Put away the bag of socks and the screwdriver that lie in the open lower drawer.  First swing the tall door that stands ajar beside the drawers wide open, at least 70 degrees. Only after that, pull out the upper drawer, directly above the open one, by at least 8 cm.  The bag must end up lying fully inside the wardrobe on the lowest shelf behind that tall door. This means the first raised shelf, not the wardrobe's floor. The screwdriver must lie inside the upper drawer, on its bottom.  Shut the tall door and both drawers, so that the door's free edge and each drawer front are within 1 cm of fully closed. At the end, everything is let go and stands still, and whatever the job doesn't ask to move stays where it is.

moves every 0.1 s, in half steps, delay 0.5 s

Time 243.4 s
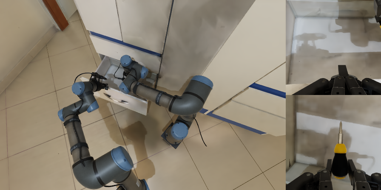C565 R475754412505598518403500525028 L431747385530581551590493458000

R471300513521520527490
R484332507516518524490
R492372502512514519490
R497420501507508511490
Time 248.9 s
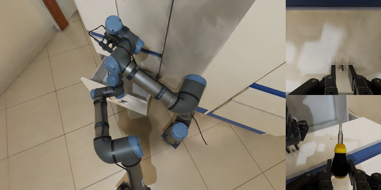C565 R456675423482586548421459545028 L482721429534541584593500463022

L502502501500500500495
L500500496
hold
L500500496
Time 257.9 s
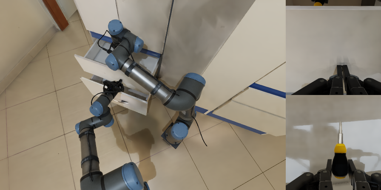C565 R467705420500598520410491543028 L463722381534541584593500463004

hold
hold
hold
hold
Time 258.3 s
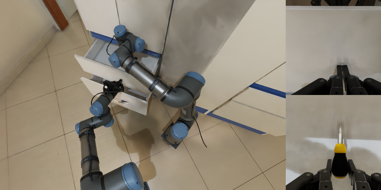C565 R479723415512599496408512538028 L463722381534541584593500463004

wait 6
R502508501
R502516501
R500522500
R501520498
R503516499
R503514499
R500512500
R500512500
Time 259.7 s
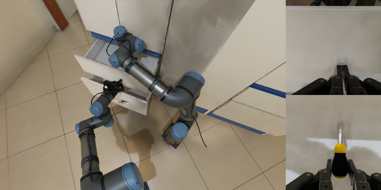C565 R478725415512599496408513538028 L463722381534541584593500463004

R500510500
R503510499
R503508499
R503508499
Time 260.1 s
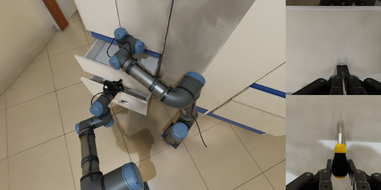C565 R479728415512599496408513538028 L463722381534541584593500463004

R500506500
R500506500
R500504500
R503504499
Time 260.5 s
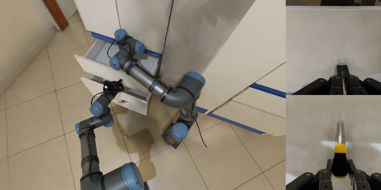C565 R479730415512599496408513538028 L463722381534541584593500463004

R503504499
R503504499
R500504500
R500504500
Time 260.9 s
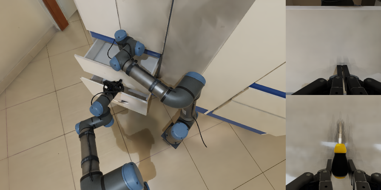C565 R478731415512599496408513538028 L463722381534541584593500463004

R500504500
R503506499
R503506499
R503506499
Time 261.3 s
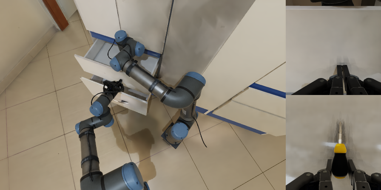C565 R479732415512599496408513538028 L463722381534541584593500463004

R500504500
hold
hold
hold
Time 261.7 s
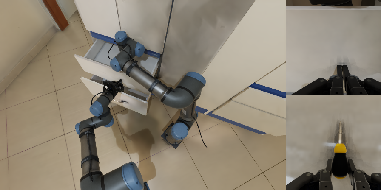C565 R479733415512599496408513538028 L463722381534541584593500463004

hold
hold
hold
hold
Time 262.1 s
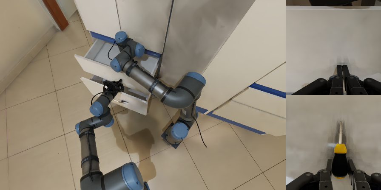C565 R479734415512599496408513538028 L463722381534541584593500463004

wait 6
R500500500500500500533
R500500500500500500533
R500500500500500500533
R500500500500500500523
R500500500500500500511
hold
hold
hold
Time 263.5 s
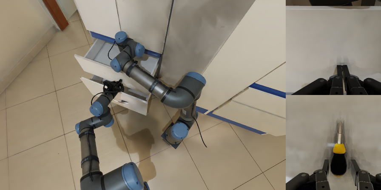C565 R479734415512599496408513538049 L463722381534541584593500463004

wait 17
R465438519522502511500
R395286551567512533500
R401298545560512532500
R389208534572522550500
R428252511556522547500
R437282504547518542500
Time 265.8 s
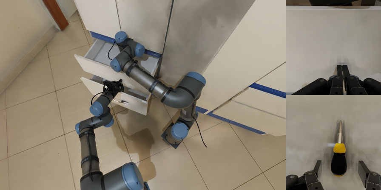C565 R478732415511599498408511538061 L463722381534541584593500463004

R488438497513506513500
R500500500
hold
hold
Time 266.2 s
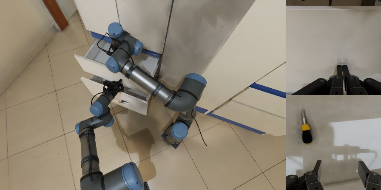C565 R458683423486589543417466544061 L463722381534541584593500463004

hold
hold
hold
hold
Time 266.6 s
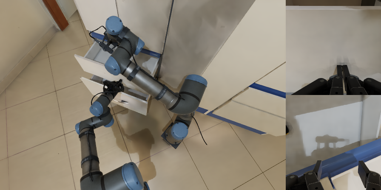C565 R456675422482586548420459544061 L463722381534541584593500463004

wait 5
L507498509
L511498521
L512498523
L513498524
L513498524
L515498533
L515498533
L515498533
L515498530
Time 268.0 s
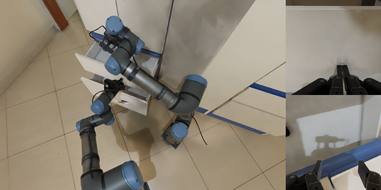C565 R456675423482586548420459544061 L465722384534541584593500463004

L515498530
L515498530
L515498533
L515498533
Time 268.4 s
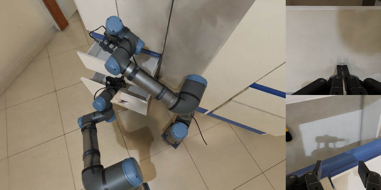C565 R456675423482586548420459544061 L467722390534541584593500463004

L515498533
L512498523
L512498523
L513498524
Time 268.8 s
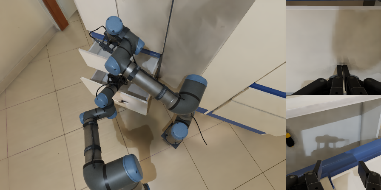C565 R456675423482586548420459544061 L469722395534541584593500463004

L515498533
L514498532
L515498533
L515498530
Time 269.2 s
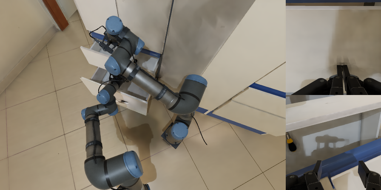C565 R456675423482586548420459544061 L471722400534541584593500463004

L512498523
L512498523
L512498526
L515498533
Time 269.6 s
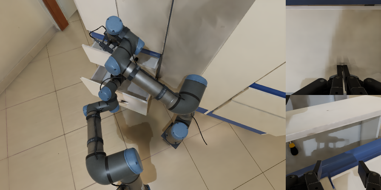C565 R456675423482586548420459544061 L473722405534541584593500463004

L514498532
L514498532
L515498530
L509498520
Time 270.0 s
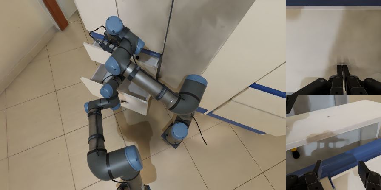C565 R456675423482586548420459544061 L475722410534541584593500463004

L510498518
L510498518
L512498523
L511498521
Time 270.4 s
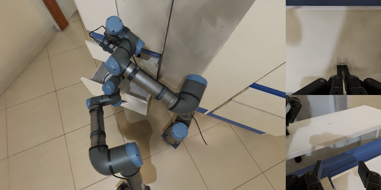C565 R456675423482586548420459544061 L477722416534541584593500463004

L509498520
L510498518
L509498517
L508498514
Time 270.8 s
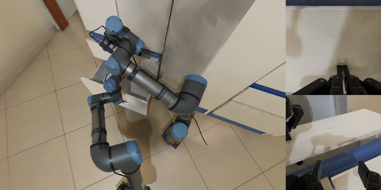C565 R456675423482586548420459544061 L479722419534541584593500463004

L506498513
L505498510
L505498510
L505498510
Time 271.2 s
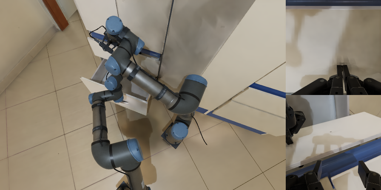C565 R456675423482586548420459544061 L480722422534541584593500463004

L505498510
L505498508
L503498507
L502498504
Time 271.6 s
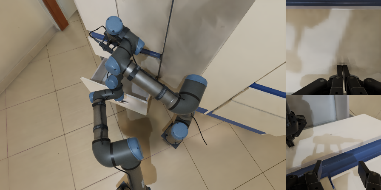C565 R456675423482586548420459544061 L481722424534541584593500463004

L504498505
L504498505
L504498505
L504498505
